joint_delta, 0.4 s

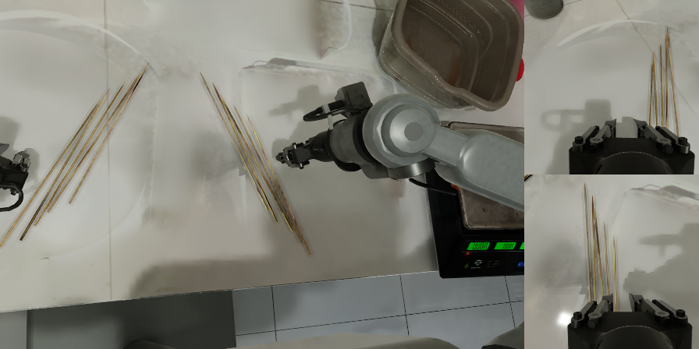R joints 35 28 -79 123 147 -39 60, 386 -175 58, 18 9 -98, 34 -94 -2, 26. L joints 150 0 -99 -131 -95 42 -24, 378 264 74, 48 -22 -85, -40 -92 1, 26. Camera 140 203 841, 24 -38 -89, -9 -93 37

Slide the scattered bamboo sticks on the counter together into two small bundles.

R490510492495483507496499 L242627774520380496417499
